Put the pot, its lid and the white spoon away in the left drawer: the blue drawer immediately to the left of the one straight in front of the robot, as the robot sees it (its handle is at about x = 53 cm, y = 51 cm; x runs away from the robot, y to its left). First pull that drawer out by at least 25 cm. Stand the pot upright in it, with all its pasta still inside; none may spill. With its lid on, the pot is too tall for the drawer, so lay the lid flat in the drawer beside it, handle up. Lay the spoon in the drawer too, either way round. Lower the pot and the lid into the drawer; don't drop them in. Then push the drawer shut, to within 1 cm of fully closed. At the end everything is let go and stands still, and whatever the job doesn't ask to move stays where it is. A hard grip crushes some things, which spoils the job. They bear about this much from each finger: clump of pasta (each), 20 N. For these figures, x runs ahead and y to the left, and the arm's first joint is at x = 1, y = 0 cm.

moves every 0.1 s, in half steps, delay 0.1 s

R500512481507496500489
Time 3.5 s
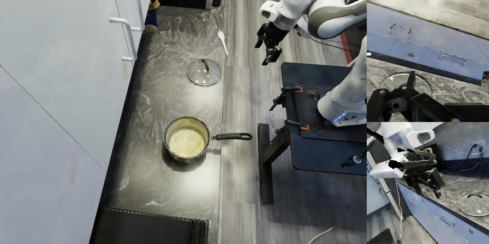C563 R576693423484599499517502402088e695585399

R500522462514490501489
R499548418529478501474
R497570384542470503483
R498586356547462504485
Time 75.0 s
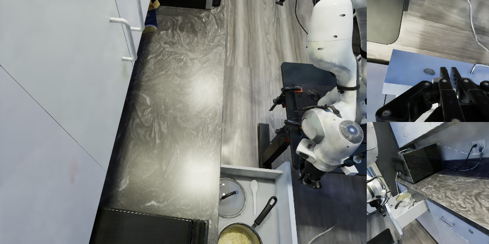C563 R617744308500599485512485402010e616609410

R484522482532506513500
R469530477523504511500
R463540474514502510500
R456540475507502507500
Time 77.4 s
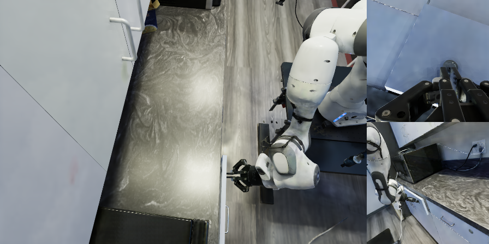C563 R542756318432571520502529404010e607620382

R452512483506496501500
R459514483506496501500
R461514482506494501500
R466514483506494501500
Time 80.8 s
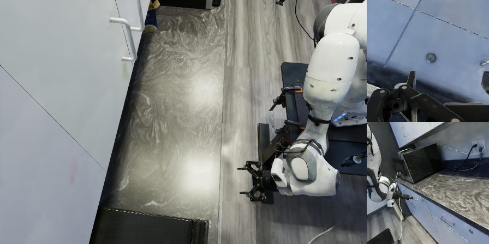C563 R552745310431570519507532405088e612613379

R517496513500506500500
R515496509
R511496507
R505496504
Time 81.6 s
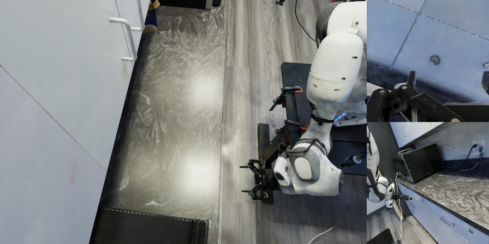C563 R555745312431569521504532405088e613612379

hold
hold
hold
R501504497
R501504497
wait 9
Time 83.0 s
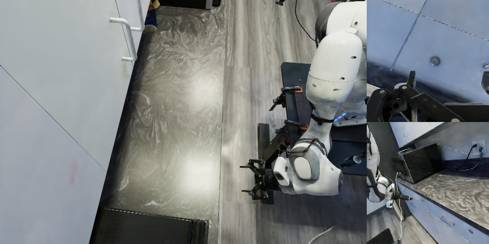C563 R555745312431570521504532405088e613612379

done
